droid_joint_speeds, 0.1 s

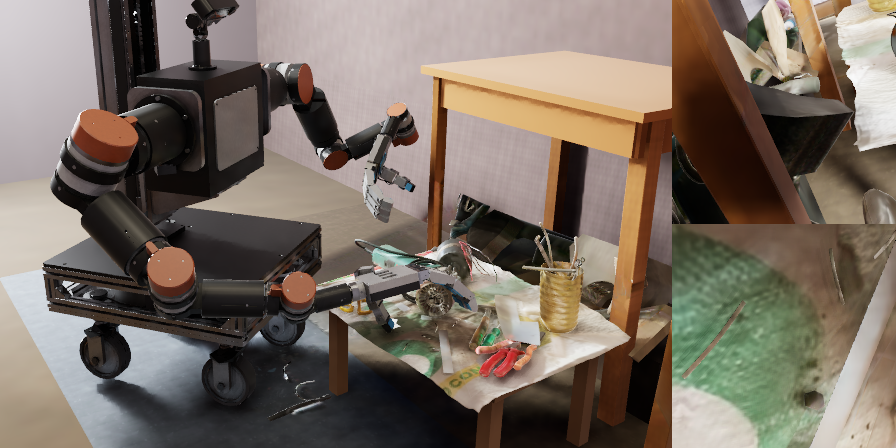R joints 148 -76 -146 -48 6 -16 33, 598 -171 35, 28 2 -96, -96 -7 -28, 135, tips -101 -37 149, -160 -196 130, -129 -211 129, -102 -232 126. L joints -94 -52 -124 93 -101 -128 -27, 399 485 125, 94 3 -33, 2 -100 -2, 145, tips -104 35 147, -157 205 127, -127 222 126, -95 235 127. Camera 991 -1738 854, -32 88 -34, 94 34 0

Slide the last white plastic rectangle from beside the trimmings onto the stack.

[0.01, 0.08, -0.03, -0.08, 0.02, 0.02, 0.04, 0.05, 0.000, 0.000, 0.000, 0.000, 0.000, 0.000, 0.000, 0.000, 0.000, 0.000, 0.000, 0.000, 0.00, 0.00, 0.00, 0.00, 0.00, 0.00, 0.00, 0.00, 0.000, 0.000, 0.000, 0.000, 0.000, 0.000, 0.000, 0.000, 0.000, 0.000, 0.000, 0.000]
